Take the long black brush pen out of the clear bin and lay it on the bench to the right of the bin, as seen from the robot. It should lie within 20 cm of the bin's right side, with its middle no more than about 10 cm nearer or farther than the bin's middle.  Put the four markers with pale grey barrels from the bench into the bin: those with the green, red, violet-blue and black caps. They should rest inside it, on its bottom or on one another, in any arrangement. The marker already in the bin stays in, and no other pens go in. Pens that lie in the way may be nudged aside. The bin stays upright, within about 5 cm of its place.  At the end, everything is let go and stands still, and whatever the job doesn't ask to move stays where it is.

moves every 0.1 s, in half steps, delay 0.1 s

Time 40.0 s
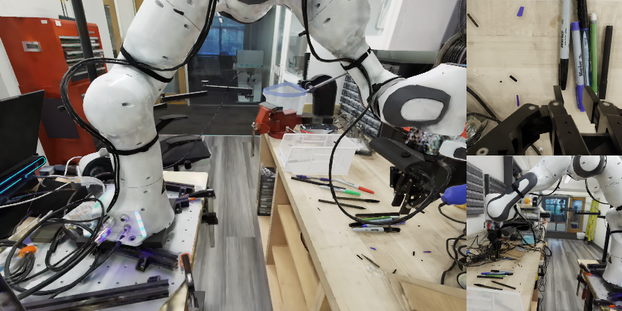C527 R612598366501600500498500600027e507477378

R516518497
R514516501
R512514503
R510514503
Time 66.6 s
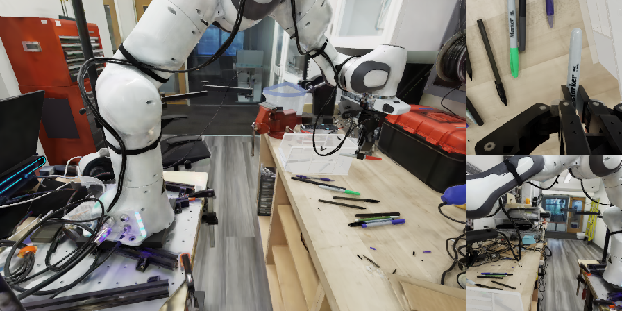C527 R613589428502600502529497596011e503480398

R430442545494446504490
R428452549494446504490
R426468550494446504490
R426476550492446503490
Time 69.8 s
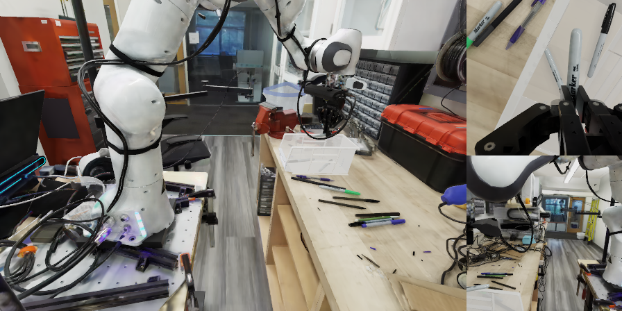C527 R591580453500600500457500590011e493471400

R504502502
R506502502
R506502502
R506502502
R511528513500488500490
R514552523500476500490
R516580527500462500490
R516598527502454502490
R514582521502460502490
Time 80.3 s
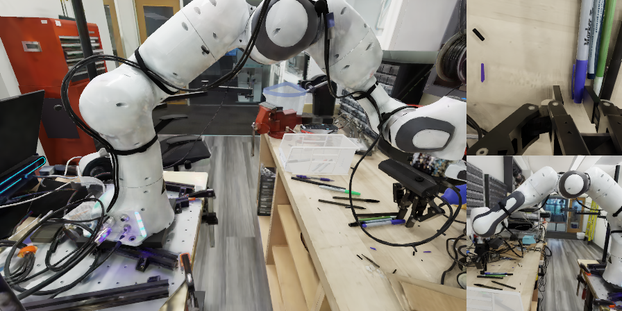C527 R626616373499600500482500598028e519498377

R502508506
R502504498500510500492
R501502492500518500492
R501500486500520500494
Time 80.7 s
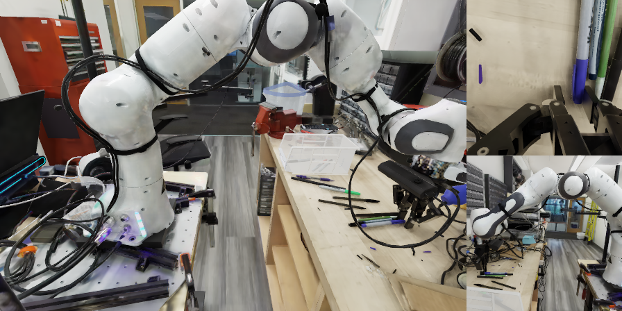C527 R626617373499600500484500599023e519498377

R499500484500520500500
R495500490500514500500
R490500495500508500500
R474500500
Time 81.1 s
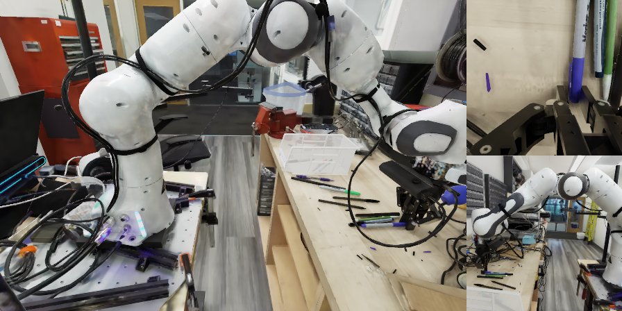C527 R627617371500600500493500600020e519498377

R460500501
R444500500
R432498499
R434498499
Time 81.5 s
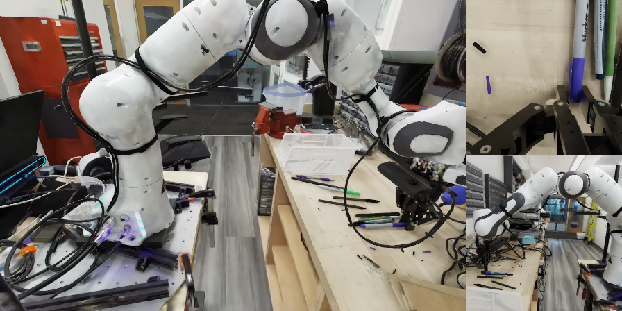C527 R626617371502600500494501600020e519497377

R432498499
R436498499
R438498501
R440498501
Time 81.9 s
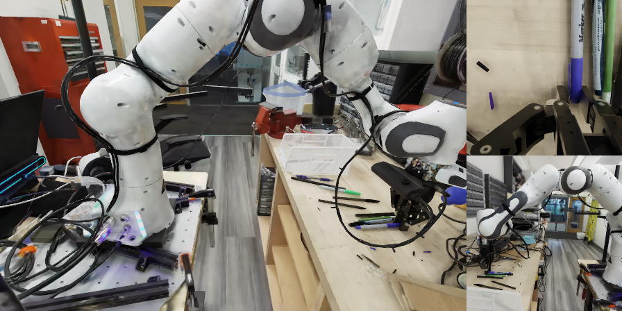C527 R621617370501600499495501600020e517493378

R442498502
R444500502
R444500502
R450500502
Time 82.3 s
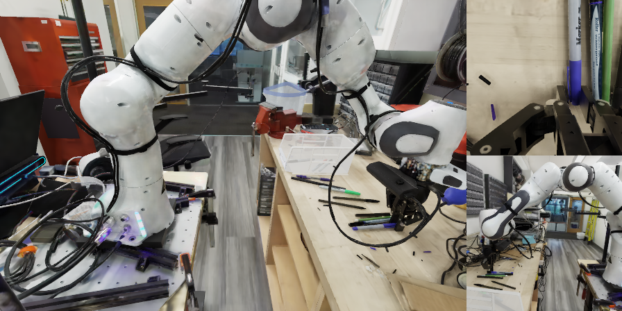C527 R618617370501600499496501600020e516490378

R454500502
R460500503
R464500503
R466500503
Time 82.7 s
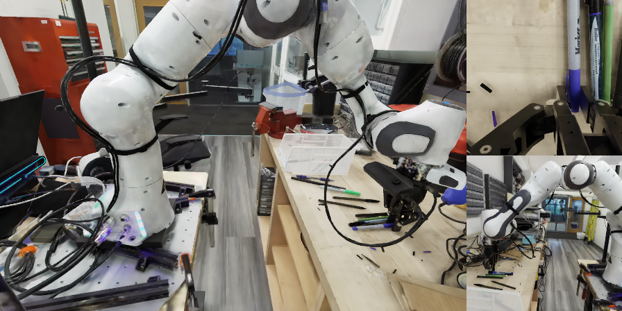C527 R616617370501600499496501600020e515489378

R468500504
R472500504
R478500502
R484500501
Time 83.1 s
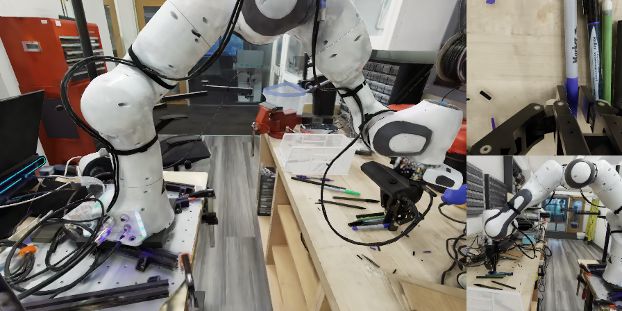C527 R614617370500600499496501600020e514487378

R488500499
R494500500
hold
hold
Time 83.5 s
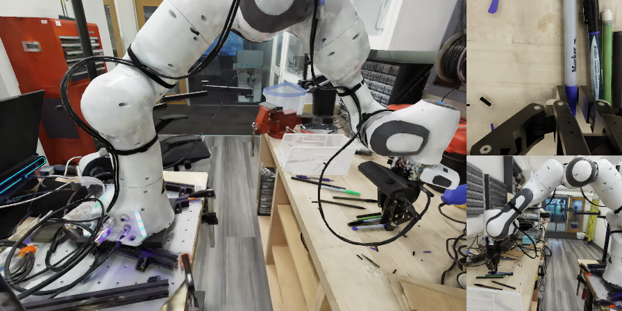C527 R612617370500600500494500600020e513486378

hold
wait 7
R502498496502492500508
R501498492502484500508
R491498491502486500506
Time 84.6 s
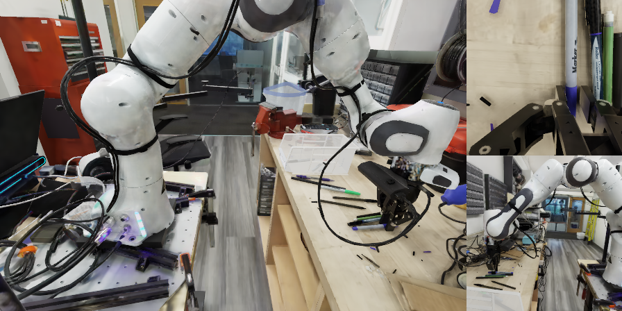C527 R612617370499600500492500600025e513486378

R481498488502490500500
R481496490
R475496492
R472496494
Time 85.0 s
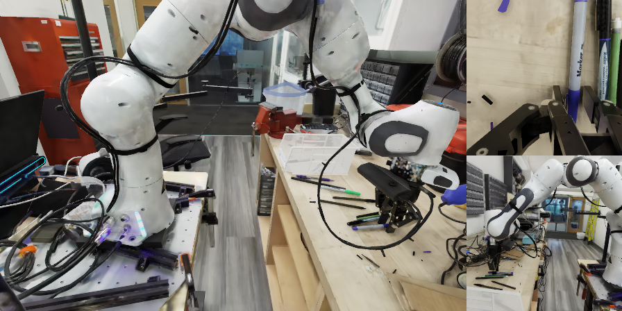C527 R611618370499600500487500599028e513486378

R470496494
R470496496
R470498496
R472498496
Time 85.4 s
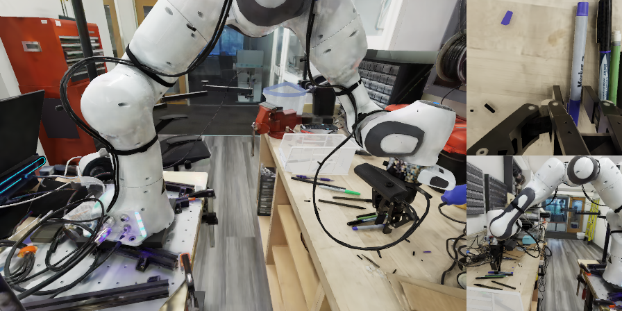C527 R608618369499600499487500599028e512484378

R474500498
R478500498
R484500501
R488500501
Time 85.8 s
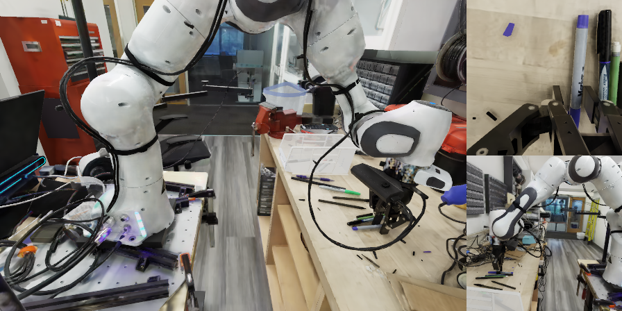C527 R606618368499600499487500599028e511482378

R490500501
R492500501
R492500501
R492500501
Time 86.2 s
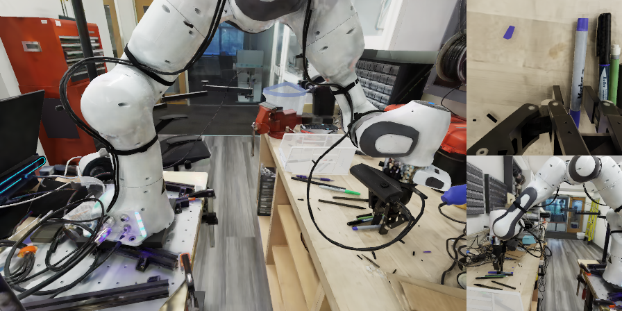C527 R605618368500600500487500599028e510482377

R494500502
hold
hold
hold
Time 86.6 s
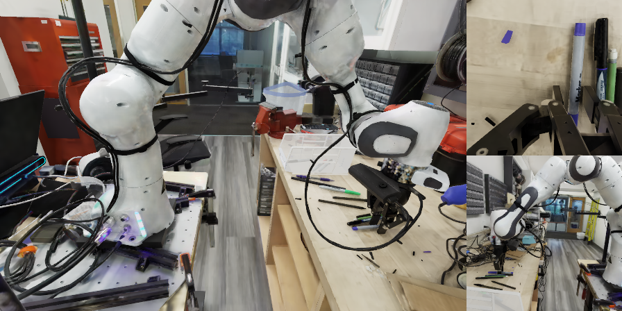C527 R604618369499600501487499599028e510481377

hold
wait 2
R502502498
R502502498498500500472
R502502498498500500472
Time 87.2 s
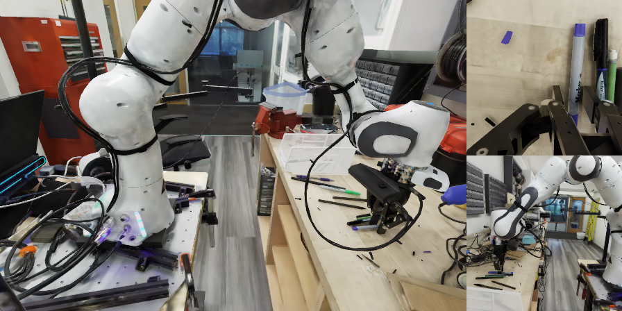C527 R604618369499600501487499599027e510481377

R502502498498500500475
R500502498498500500485
R502502498498500500491
R502502498498500500491
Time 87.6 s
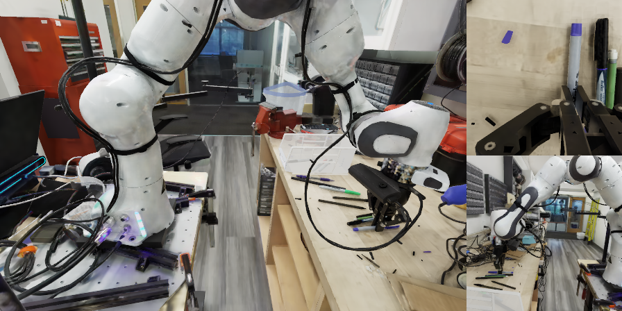C527 R604617369500600501487499599010e510481377

R502502498498500500491
hold
hold
hold
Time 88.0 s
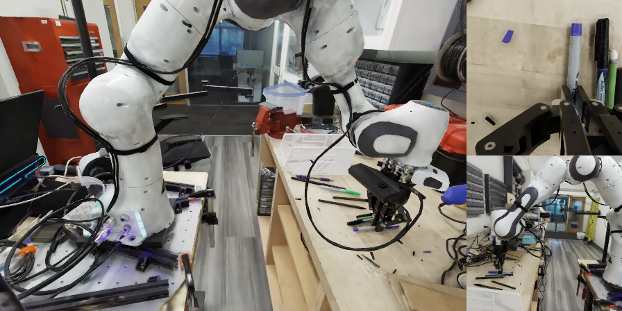C527 R604617368500600500486500599010e510481377

hold
R502478500
R502454500
R499418514
R494384528
R481368561502498502491
R467368588502494504491
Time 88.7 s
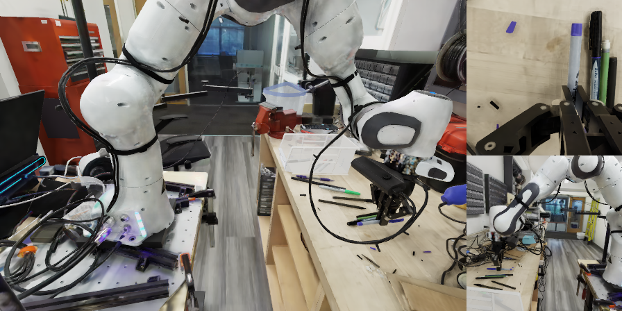C527 R606610370501600499485501599010e507478377

R458392599502492504491
R454416601500492504491
R455438593500494504491
R455452587500494504491
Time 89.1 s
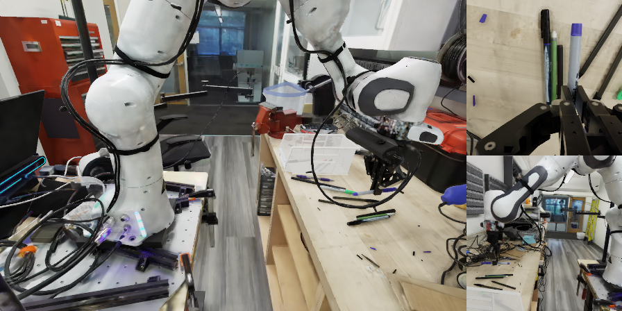C527 R603595386502600500480501598010e499470381

R459458587502494504491
R461458587502494504491
R461458589502494504491
R461460589500494504491
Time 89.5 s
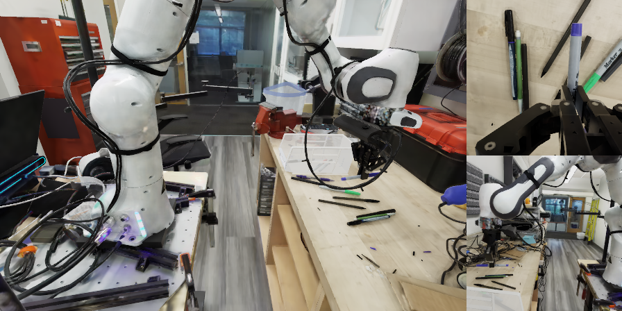C527 R600592398502600500476501597010e496467384

R461462589500494504491
R461464591500494504491
R463466591500494504491
R465466590500494504491
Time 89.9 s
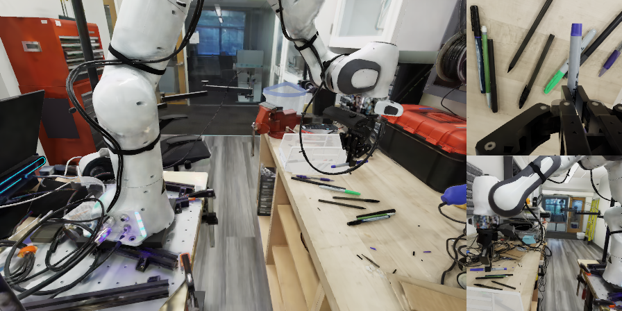C527 R597589412502600500472501596010e494466388

R467468590500494504491
R469468592500492504491
R473468590500492504491
R473468592500494504491
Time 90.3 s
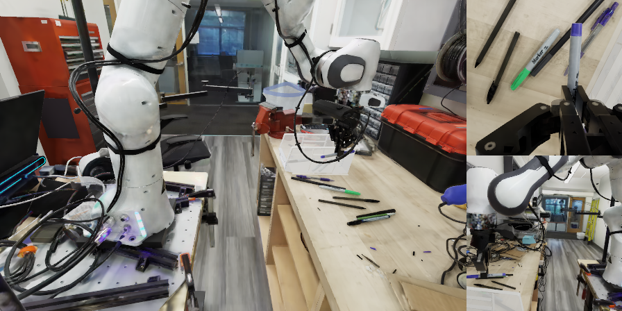C527 R592587426502600500467500594010e492466391

R475468592500494504491
R479472587500494504491
R485476563498496504491
R490480553
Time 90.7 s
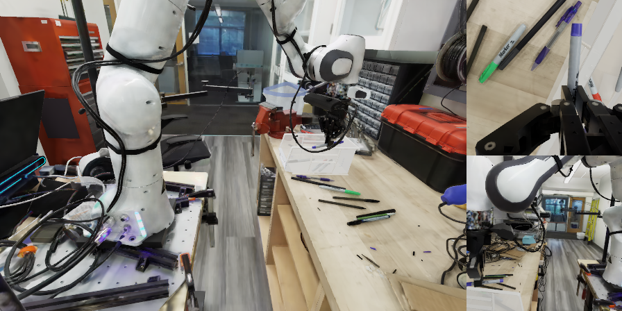C527 R588585440502600501463500593010e490466394

R492484546498498504491
R495486544
R495486540
R497488536498498504491
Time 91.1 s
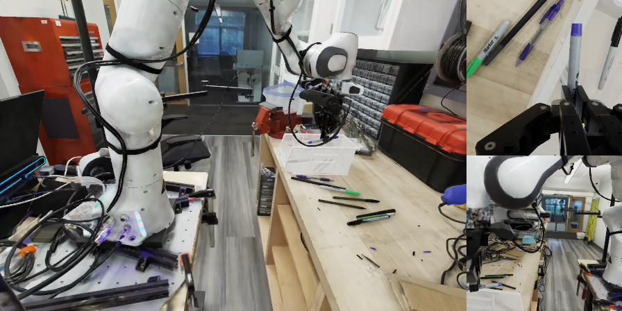C527 R587583446502600501461500592010e490466396

R498488530
R498488528
R498488526
R498488526
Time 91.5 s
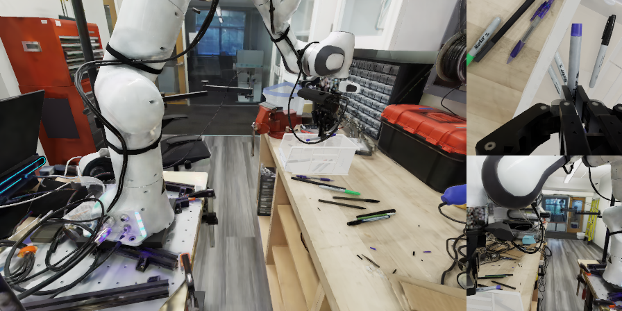C527 R586582450502600501460500592010e490467397

R498488524498500504491
R499490518
R501490512
R501492508
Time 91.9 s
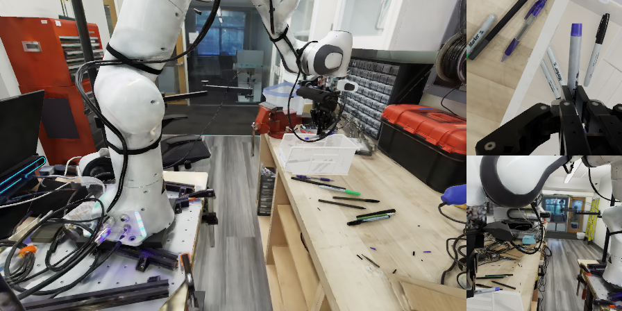C527 R585582453502600500459500591010e490467398

R502492506
R502492506
R502490506
R502492506
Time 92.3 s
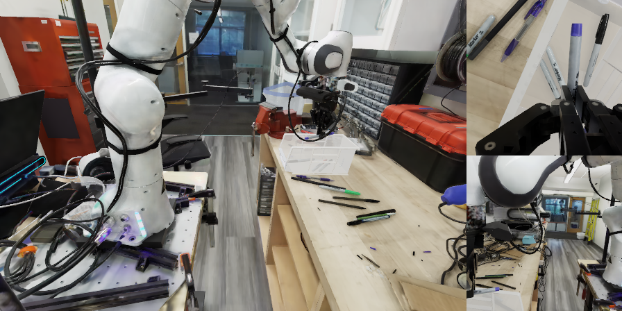C527 R585582453501600500460500591010e490467398

R502494506
hold
hold
hold
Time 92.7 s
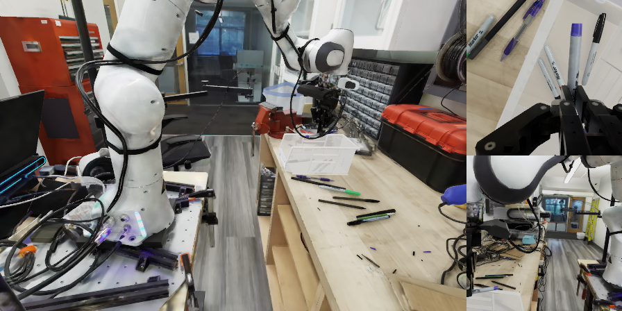C527 R586581454500600500460500592010e490468398

hold
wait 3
R503524508502488500491
R511548517502476500491
R512578521502462500491
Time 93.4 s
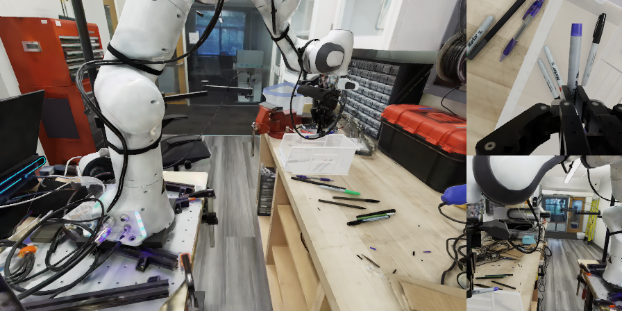C527 R585582454499600499459501591010e491469399

R518596521502452500491
R521584516502460498491
R521584508504458498491
R522576504506458496491
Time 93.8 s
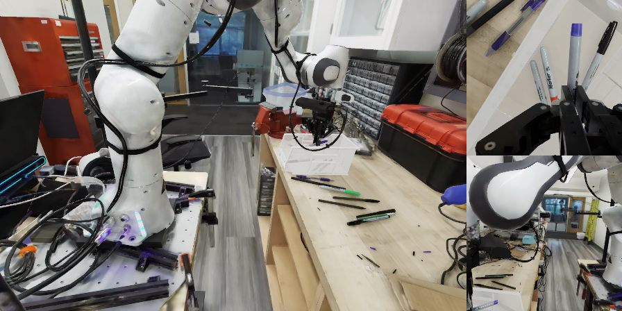C527 R585594457498600497443501582010e495474402

R520562502506462496491
R518556501506472496491
R516548503506482498491
R514542503506488498491
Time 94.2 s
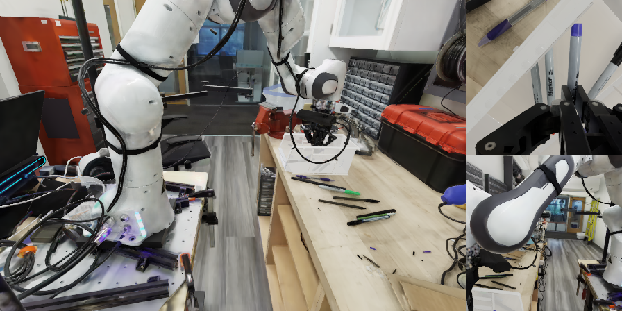C527 R586604457498600497432501573010e499479403

R514534503506490496491
R514530503506492496491
R514526503504492496491
R514522501504494496491
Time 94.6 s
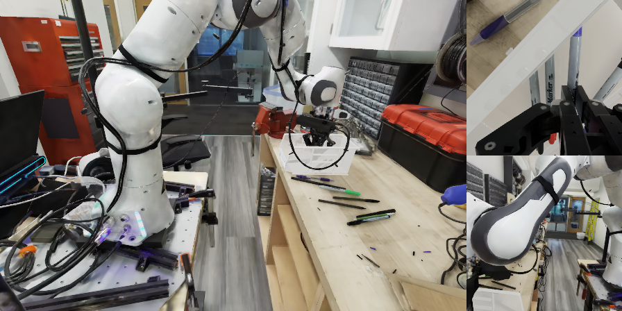C527 R586609457498600498431501572010e501481404

R514522501504494496491
R514520501506494496491
R514516501506494496491
R512512501506494496491
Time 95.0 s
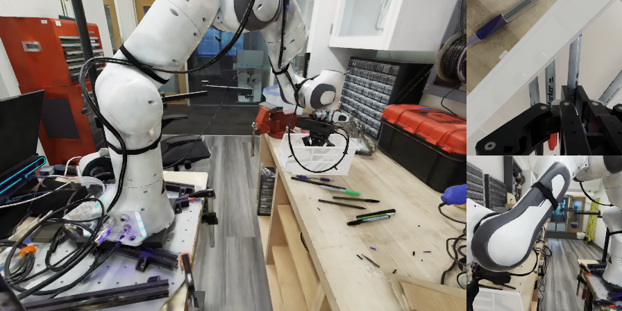C527 R586612457499600497430501572010e502483405

R512510501506494498491
R512506501506494498491
R512506501506494498514
R512504501506494498511
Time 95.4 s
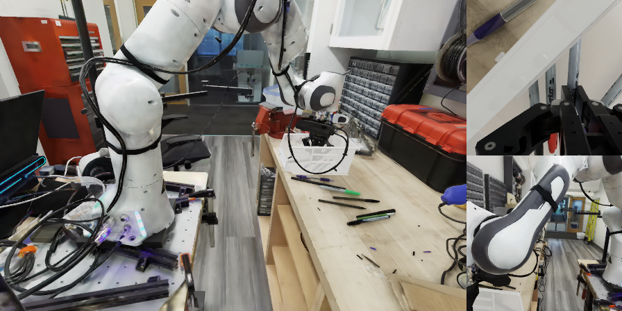C527 R586613457499600498430501572010e502483405

R512504501504494498511
R510504501504494498500
R510504501504494498500
R508504501504496498500
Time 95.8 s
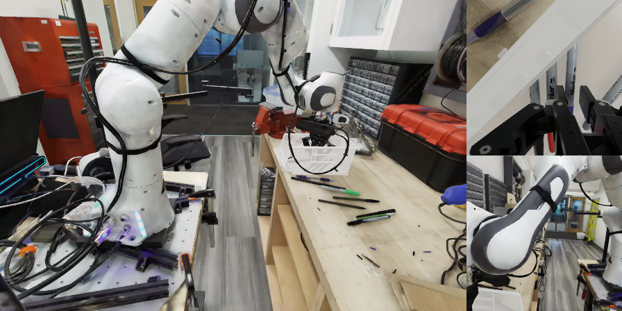C527 R587613457499600498429501571021e502484405

R506502500
R504502500
hold
hold
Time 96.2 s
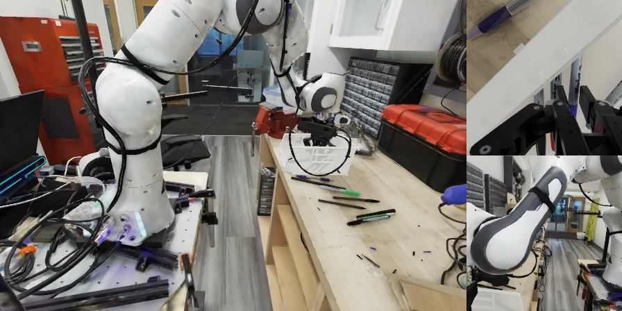C527 R588614457499600499428500570021e503484404

hold
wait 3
R498472500
R498444500
R498406496500514500500
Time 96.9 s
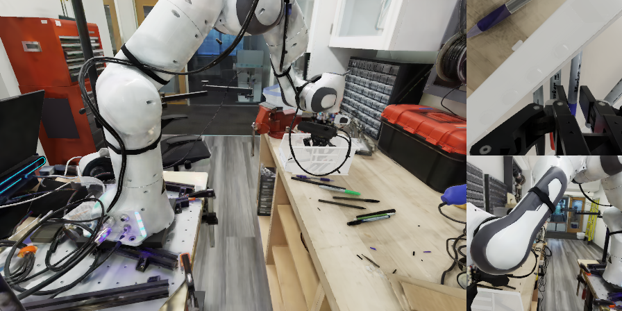C527 R588613457500600500428500570021e503484404

R495374492500526502500
R492352475500542504500
R493342459498554504500
R497352434498558504500
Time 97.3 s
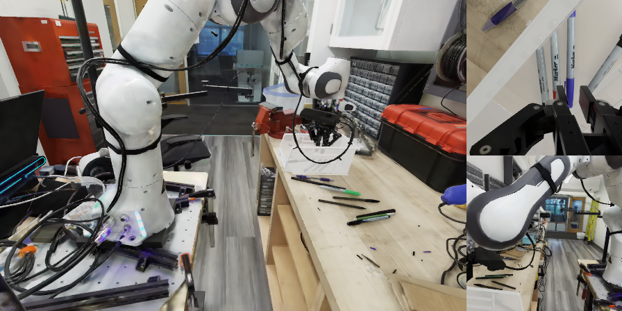C527 R591595457501600501438500579021e498477401

R500368416498562504500
R501404404498558506507
R500434398498554506507
R499458404498548506505
